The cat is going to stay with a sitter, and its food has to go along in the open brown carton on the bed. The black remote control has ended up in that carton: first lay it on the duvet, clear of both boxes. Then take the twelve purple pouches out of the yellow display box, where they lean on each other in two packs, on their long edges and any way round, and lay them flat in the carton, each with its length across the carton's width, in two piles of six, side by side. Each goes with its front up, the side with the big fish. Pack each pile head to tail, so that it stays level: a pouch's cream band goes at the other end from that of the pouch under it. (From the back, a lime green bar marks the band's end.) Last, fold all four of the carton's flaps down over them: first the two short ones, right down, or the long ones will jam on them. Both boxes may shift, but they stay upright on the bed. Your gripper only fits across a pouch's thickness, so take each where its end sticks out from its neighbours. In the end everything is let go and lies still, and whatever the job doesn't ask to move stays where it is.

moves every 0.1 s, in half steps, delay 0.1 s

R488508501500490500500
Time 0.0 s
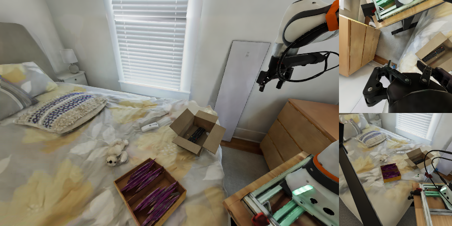C534 R631569393516599502402516489089e649473279

R477516502500480500500
R443540508500452500500
R412560513501428503500
R386580516499408502495
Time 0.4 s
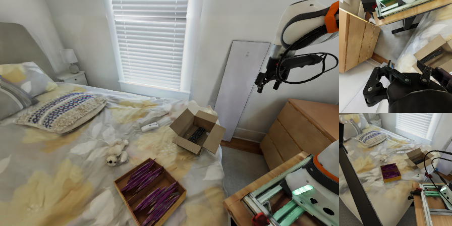C534 R625572394514599505405515471089e649472281

R374590517499396502495
R369596519500388500493
R368598521500386500500
R369598523498384499500
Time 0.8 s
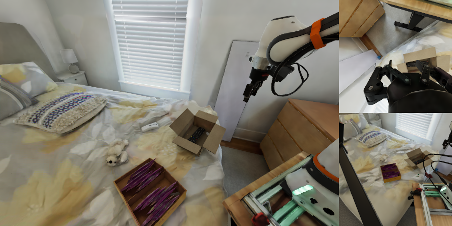C534 R605585395508599511433514427082e648470291

R371598524498384499500
R369598528498384499500
R367596531498384499500
R363596536496384498494
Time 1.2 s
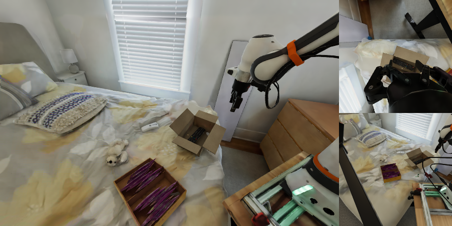C534 R587599395501599514486514402082e641469307

R359596539496386500494
R357598539496386500493
R357602539497388501500
R371608537497402501500
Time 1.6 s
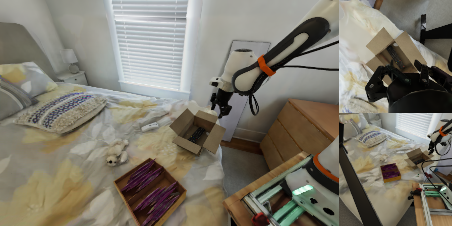C534 R570611397495599511536512407075e630472321

R382616532497414501500
R408624529499436502500
R429630528499452502500
R451630527501472503500
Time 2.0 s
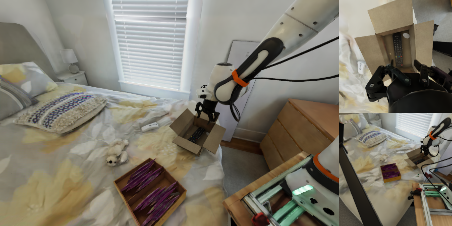C534 R556627398493599507571510430074e616480335

R467628526501482503500
R477600524501490503500
R482576524501494503500
R484540523503496504500
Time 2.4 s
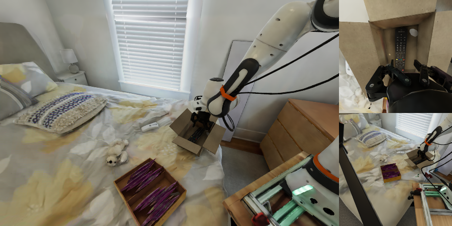C534 R553646399492600505577509436074e607491347

R484516523503496504500
R486500520504496502500
R487496518504496502500
R490496515
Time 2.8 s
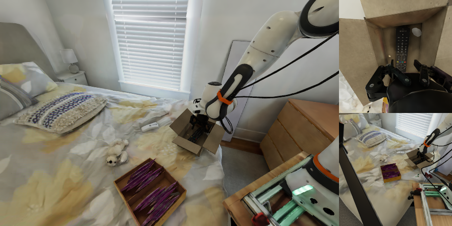C534 R552649400492600505577510437074e605494349

R491496514
R494498513
R496500509
R497502505
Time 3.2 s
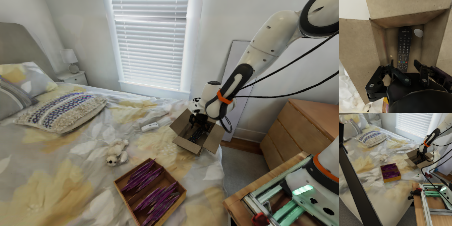C534 R551648402491599506578511438074e605494349

hold
hold
hold
hold
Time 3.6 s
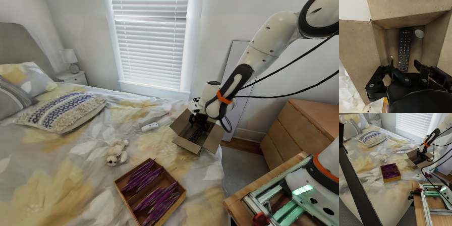C534 R551648402491599506578511438074e606494350

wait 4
R501482498
R501466498
R503420499
R505378498
R522360506496502494500
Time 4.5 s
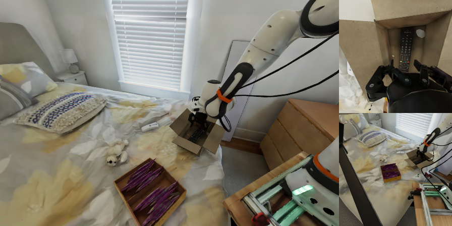C534 R549645403490599507578512438074e607492349

R539356510494502488500
R559406520492502480500
R570460529489500477500
R560532527488500479500
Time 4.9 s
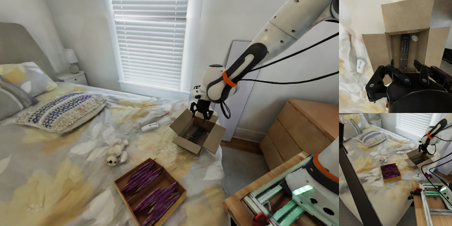C534 R552628407494600505577508437074e614485343

R546586524491500482500
R527616513493500488500
R512630508494498490500
R501608507
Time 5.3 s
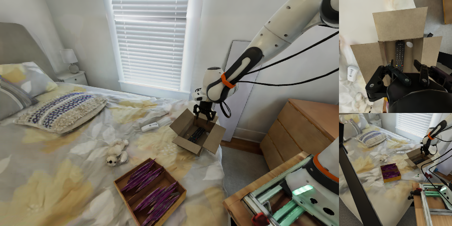C534 R560636410502600501578499437074e613488347

R496580509
R495544511
R497516512
R499500511
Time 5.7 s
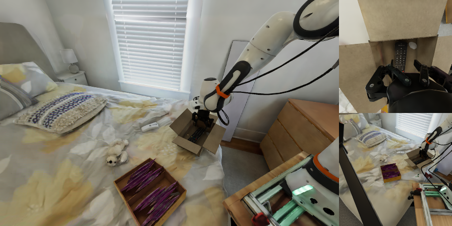C534 R560649410503600499578497438074e609496354

R501496507
R503496504
R505498503
R504498502
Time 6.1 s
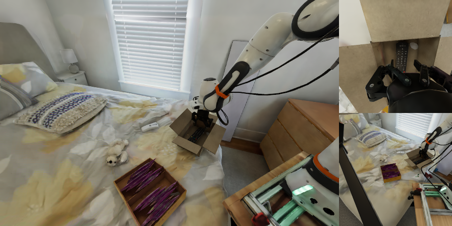C534 R559649411503600499578497437074e608497354

hold
hold
hold
hold
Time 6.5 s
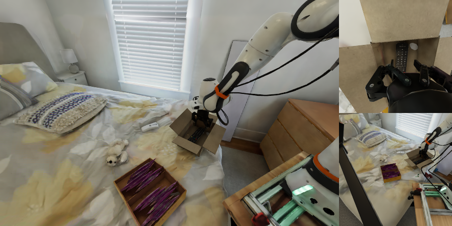C534 R559649411504600500578497437074e607496354

R503496499
R503496499
hold
hold
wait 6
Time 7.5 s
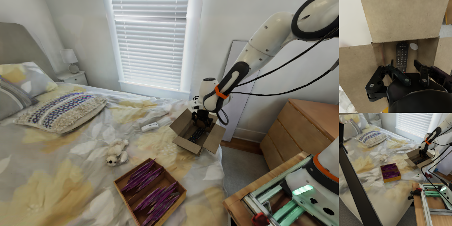C534 R559649411504600500578497437074e607496354

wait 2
R501512498499502502500
R503522499
R503538499
R501554498
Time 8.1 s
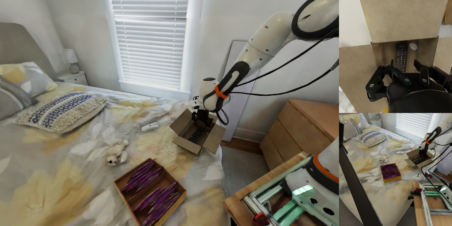C534 R560649411504600500578497437074e607497354

R499568502
R495574506
R492572512
R490566515
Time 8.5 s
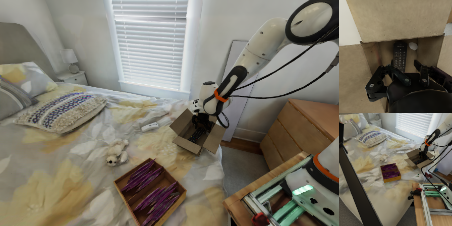C534 R561656408505600498577495437074e606500356

R489550517505502504500
R489536517505502504500
R489524517
R489518517
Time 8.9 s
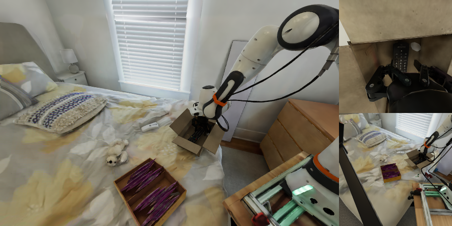C534 R561660408504600498577496436074e604503358

R489516517
R492518516
R494518513
R496516509
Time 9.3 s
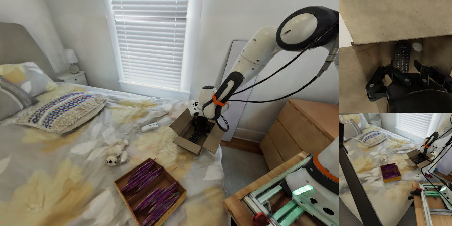C534 R560661410503600500577497436074e604504359

R497510505
R498502504
hold
R500494500
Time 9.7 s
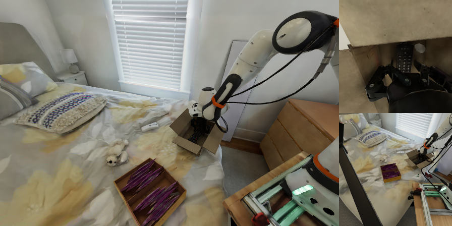C534 R559663411503600500577498436074e603506360

R501494498
R502496496
R502496496
R502496496
R502496496
R502496496
R502496496
R502496496
R502496496
R502496496
R502496496
R503496495
R503498495
R503498495
R503498495
hold
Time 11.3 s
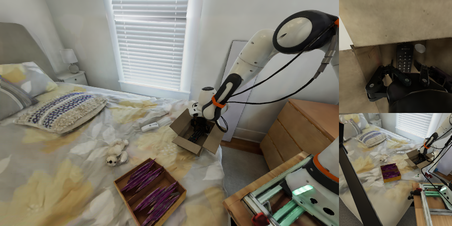C534 R559662411503600500577498436074e603506359

R501500498500500500460
R500500500500500500460
R500500500500500500460
R500500500500500500460
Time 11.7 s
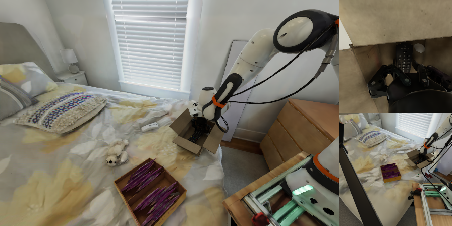C534 R560662411503600500577498436056e604505359

R500500500500500500460
R500500500500500500460
R500500500500500500460
hold
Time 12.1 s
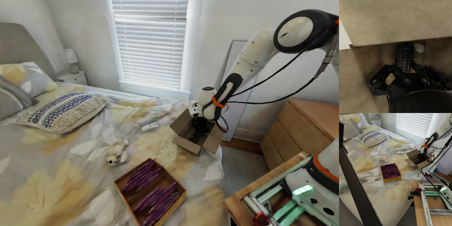C534 R560662411503600500577498436051e604504359

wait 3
R503486495
R508472488
R508432488
R507396490
R505358494
R505336494
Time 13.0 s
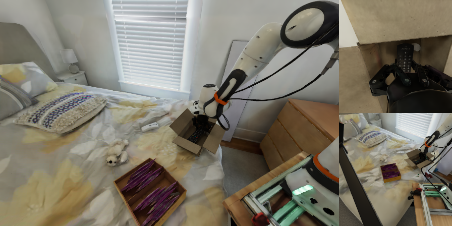C534 R560653410503600500577498436051e607498355

R492332489
R477338482
R430380466499504502490
R387420454498510504490
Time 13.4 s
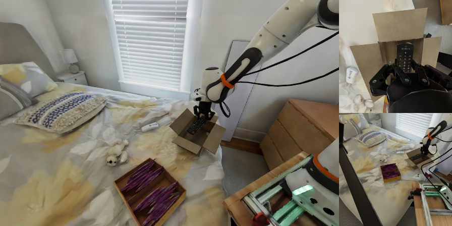C534 R559632410504600501577498436051e613487347

R345462443496514505490
R316488444496514505490
R298502449496516505490
R290510456496516505490
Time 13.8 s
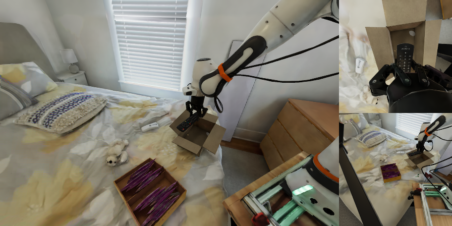C534 R540622401503600502573499432051e611485341

R287516462496516505490
R288518464496516505490
R291528468496516503490
R295536470496516503490
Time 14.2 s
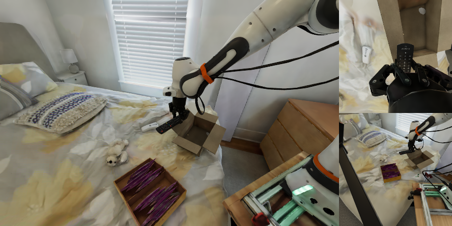C534 R510621392501600501567500426051e598494341

R324574477496514503490
R356610486497510501490
R402650499497506501490
R438674510
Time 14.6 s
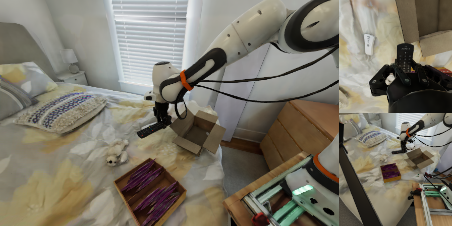C534 R492628386500600500563500423051e587505343

R458676518
R464670520
R465642517
R463616513
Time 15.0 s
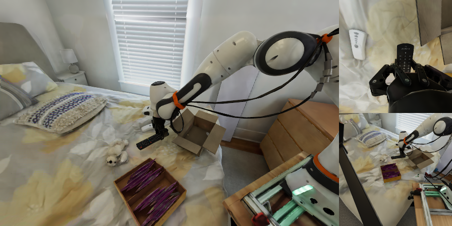C534 R490651386502600498562497422051e580521347

R463586511505500504490
R463566511505500503490
R468544511505500503490
R471530510507498503490
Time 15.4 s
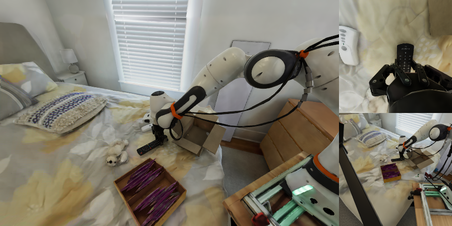C534 R489662387502600497562497421051e578530349

R474522507505498503490
R477518507505498503490
R477518507
R480518506
